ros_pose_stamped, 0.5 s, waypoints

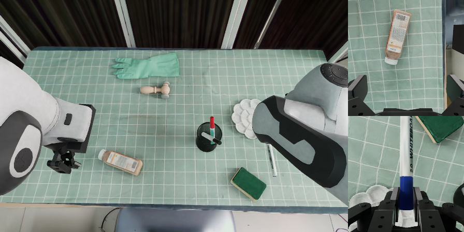R 457 -278 172, -3 5 -100, -30 95 6, 14. L 336 247 322, 1 -3 -100, -100 1 -1, 85. Camera 191 -7 873, 41 5 -91, 8 -100 -2
right_pose: {position: {x: 0.4573, y: -0.2776, z: 0.1719}, orientation: {x: 0.153, y: -0.988, z: -0.030, w: 0.013}}
right_gripper: {position: 0.0144}
left_pose: {position: {x: 0.3361, y: 0.2473, z: 0.3223}, orientation: {x: 0.705, y: -0.709, z: 0.016, w: 0.006}}
left_gripper: {position: 0.0849}

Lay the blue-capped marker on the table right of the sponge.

right_pose: {position: {x: 0.4186, y: -0.3868, z: 0.0714}, orientation: {x: 0.079, y: -0.986, z: -0.002, w: 0.144}}
right_gripper: {position: 0.0000}
